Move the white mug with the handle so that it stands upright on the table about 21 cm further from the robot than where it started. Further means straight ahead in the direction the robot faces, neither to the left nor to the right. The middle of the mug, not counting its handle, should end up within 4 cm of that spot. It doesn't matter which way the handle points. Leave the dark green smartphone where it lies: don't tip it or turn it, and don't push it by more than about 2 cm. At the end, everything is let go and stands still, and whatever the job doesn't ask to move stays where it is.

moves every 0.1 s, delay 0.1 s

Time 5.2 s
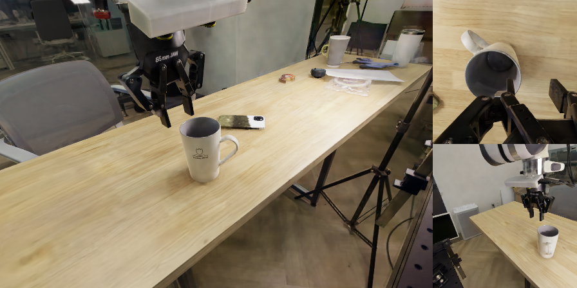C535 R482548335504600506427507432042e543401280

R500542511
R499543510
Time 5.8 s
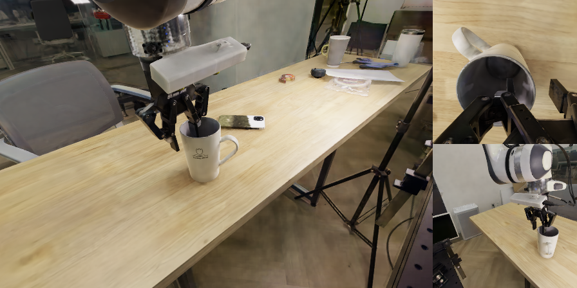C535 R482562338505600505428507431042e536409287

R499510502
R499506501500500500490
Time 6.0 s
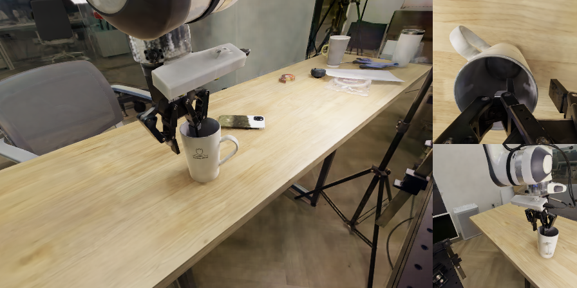C535 R482564339505600505428507431042e535410288

R499503501500500500490
R499501501500500500481
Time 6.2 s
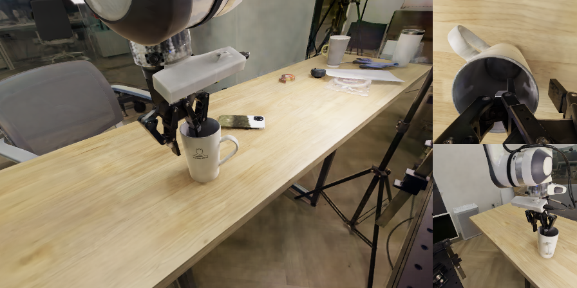C535 R482565339505600505428507431032e535411289

R500500501500500500489
R500500500500500500482
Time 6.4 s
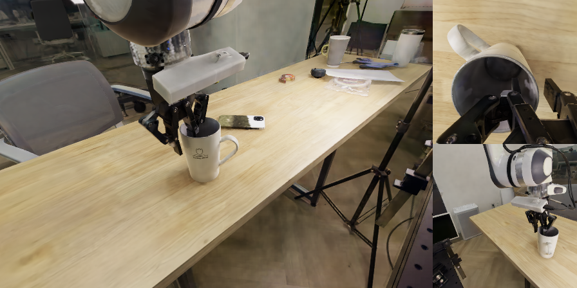C535 R482565339505600505428507431022e535411289

R500500500500500500491
R500500500500500500486
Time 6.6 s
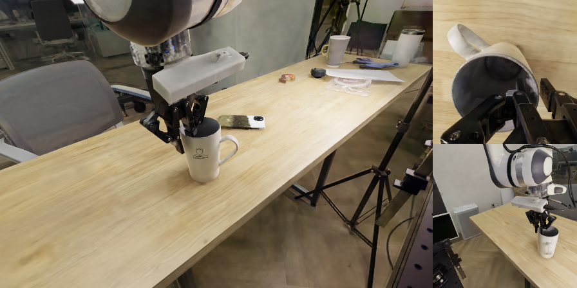C535 R482565339505600505428507431013e535411289

R500500500500500500494
R500499500500500500488
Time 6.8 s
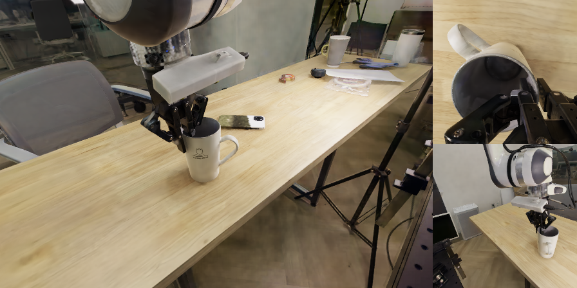C535 R482565339505600505428507431007e535411289

R500499500500500500493
R500499500500500500494
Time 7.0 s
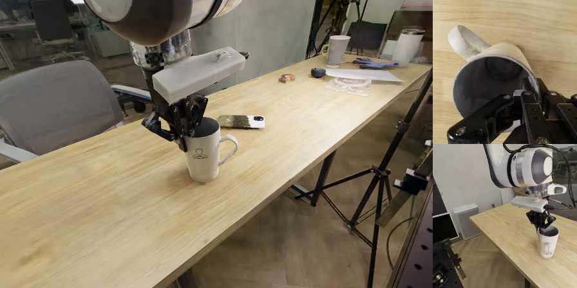C535 R482565339505600505428507431007e535411289

R500499500500500500494
hold
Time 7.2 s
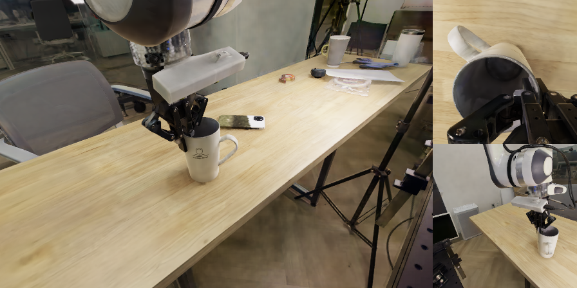C535 R482565339505600505428507431006e535411289

hold
R500492500
R500484500
R500477499
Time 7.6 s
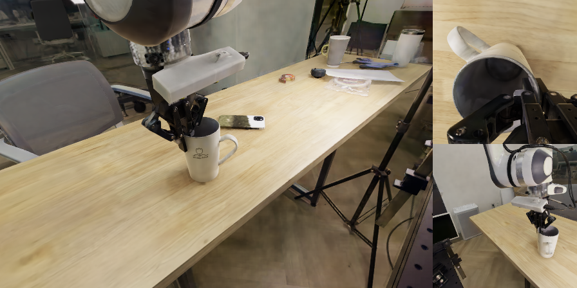C535 R481564339505600505428507431006e535411289

R501470499
R502471498
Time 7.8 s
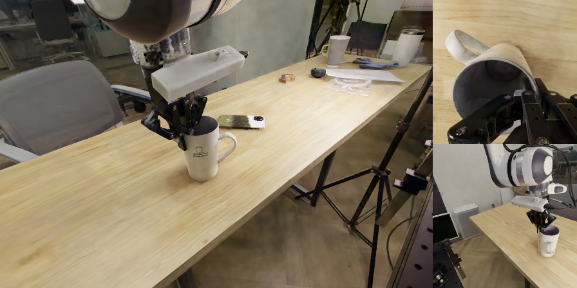C535 R481563340504600506428507431006e535410288

R503475496
R504480495
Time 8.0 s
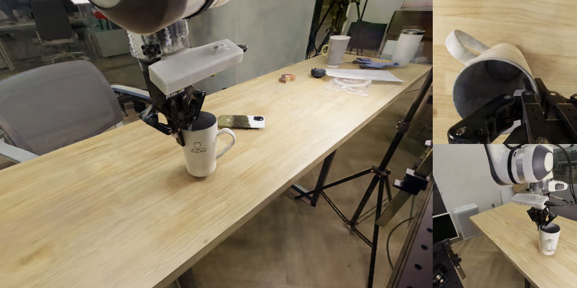C535 R480561341504600507427507432006e536409287

R505485493
R506487493
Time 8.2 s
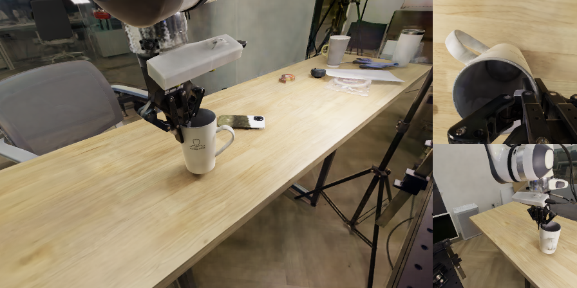C535 R480560341504600507427507432006e536409287

R506487493
R505487494
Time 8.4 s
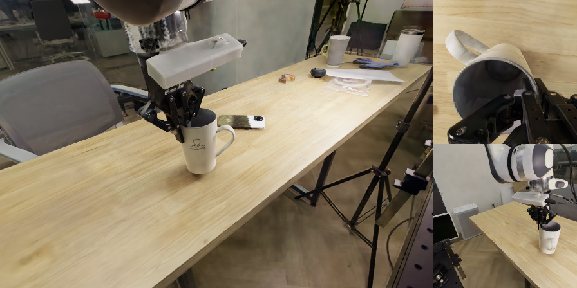C535 R481559340505600506428508431006e537408287

R504490495
R503493497
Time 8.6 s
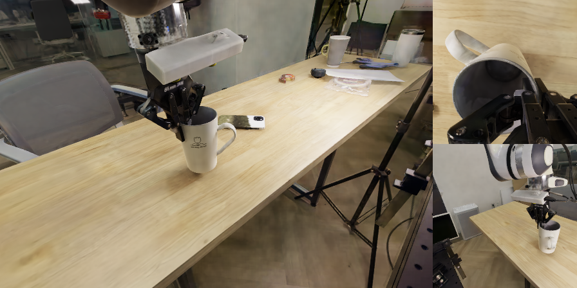C535 R481557339505600506428508431006e538407286

R502498499
hold
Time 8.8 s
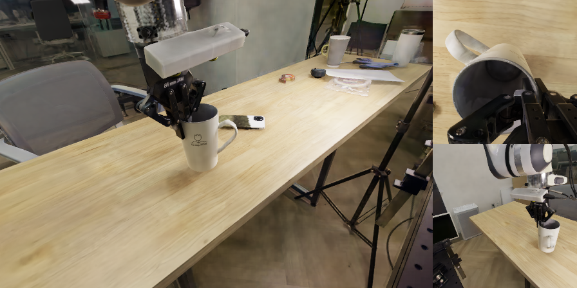C535 R482556339505600506428508431006e538406285

R500503501
R499503502
